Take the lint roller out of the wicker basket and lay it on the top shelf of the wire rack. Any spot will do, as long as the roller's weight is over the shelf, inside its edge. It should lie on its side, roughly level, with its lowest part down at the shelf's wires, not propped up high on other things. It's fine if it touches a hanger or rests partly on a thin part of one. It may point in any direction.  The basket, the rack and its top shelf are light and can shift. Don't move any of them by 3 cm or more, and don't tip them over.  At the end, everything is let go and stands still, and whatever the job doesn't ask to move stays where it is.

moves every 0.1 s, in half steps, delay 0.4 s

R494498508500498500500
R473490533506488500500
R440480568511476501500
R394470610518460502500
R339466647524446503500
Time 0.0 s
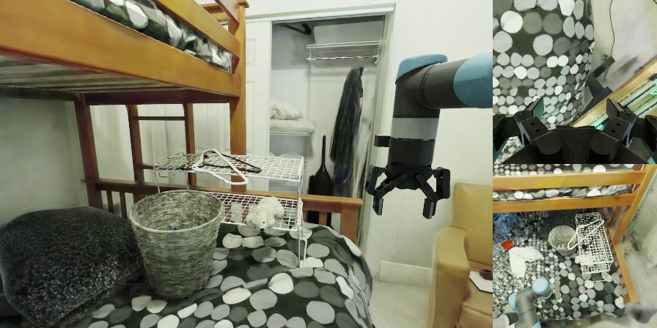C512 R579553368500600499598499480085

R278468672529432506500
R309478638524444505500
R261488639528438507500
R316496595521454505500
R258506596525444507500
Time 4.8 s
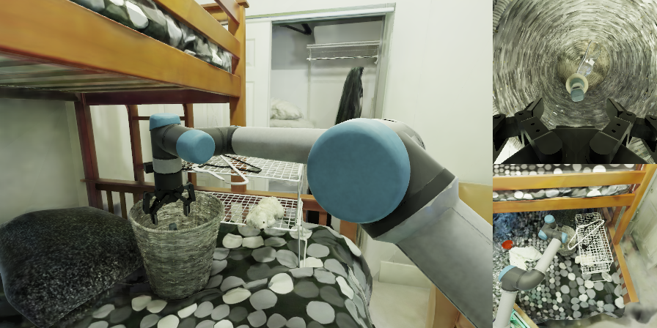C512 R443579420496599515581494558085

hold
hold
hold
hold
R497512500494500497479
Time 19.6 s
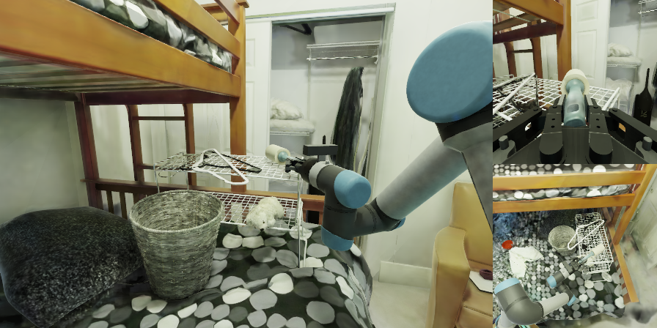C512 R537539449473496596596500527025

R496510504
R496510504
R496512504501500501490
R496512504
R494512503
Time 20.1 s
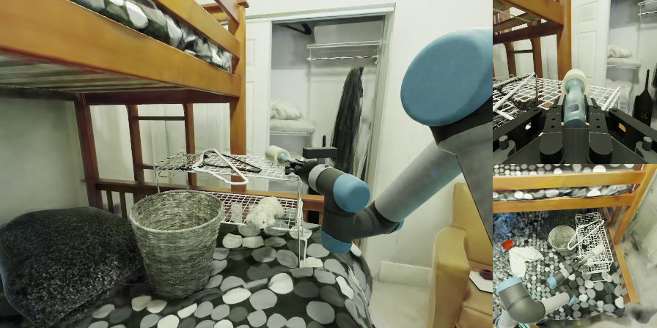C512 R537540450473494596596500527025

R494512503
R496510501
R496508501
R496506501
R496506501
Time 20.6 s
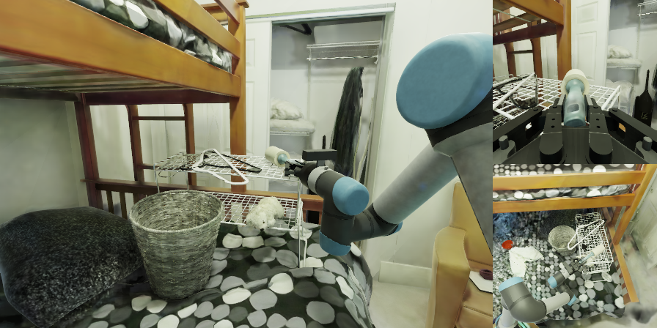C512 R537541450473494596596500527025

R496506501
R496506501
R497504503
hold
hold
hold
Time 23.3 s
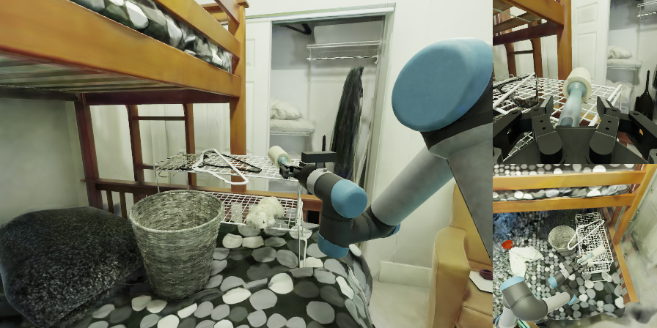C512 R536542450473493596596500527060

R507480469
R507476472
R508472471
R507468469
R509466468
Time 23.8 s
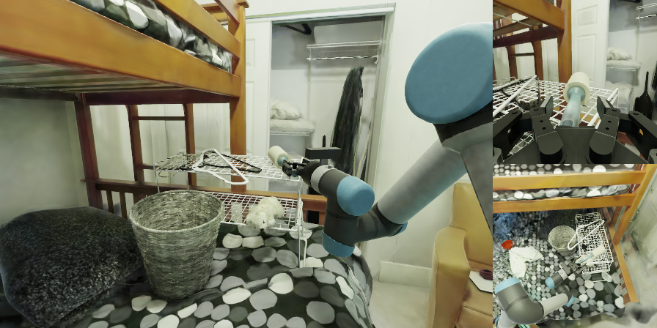C512 R538538445473493596596500527060

R509466468
R507470472
R505480479
R502488485
R500496492
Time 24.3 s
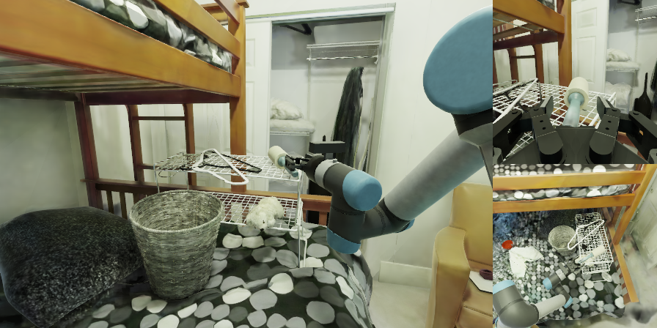C512 R539533441473493596596500527060

R500500494
R499502496
R500504497
R499504499
hold
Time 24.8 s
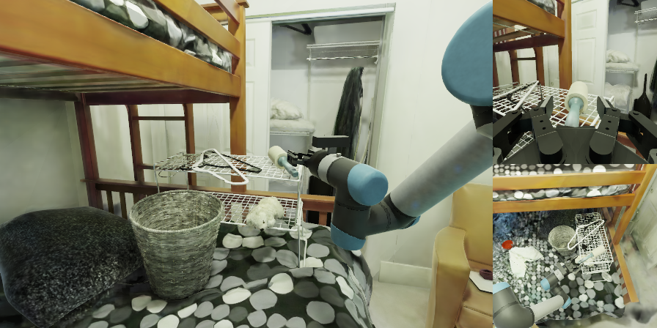C512 R540530438473492596596500527060

hold
hold
hold
hold
hold
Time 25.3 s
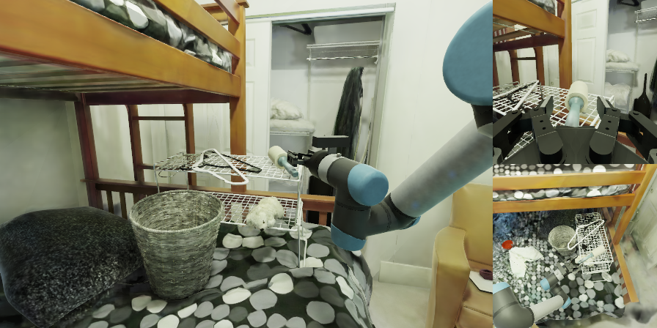C512 R539530438473493596596500527060

hold
hold
hold
hold
hold
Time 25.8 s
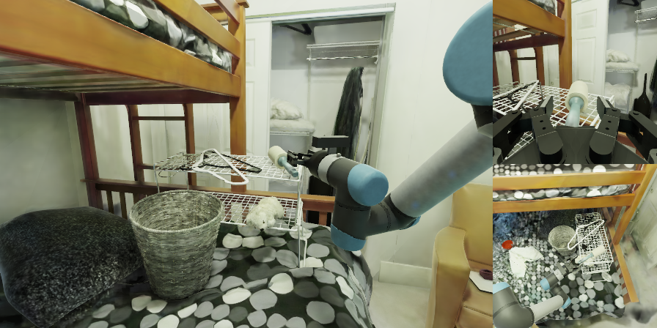C512 R539530438473493596596500527060

hold
hold
hold
hold
hold
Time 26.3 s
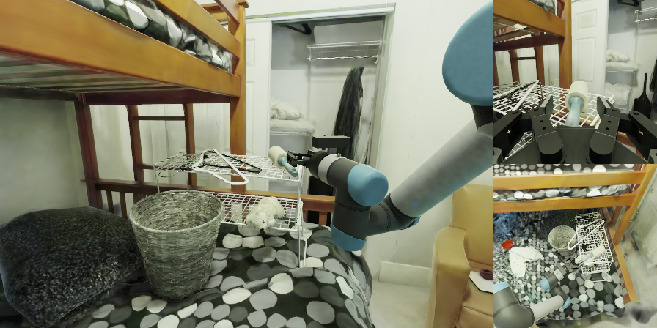C512 R539530438473493596596500527060

done
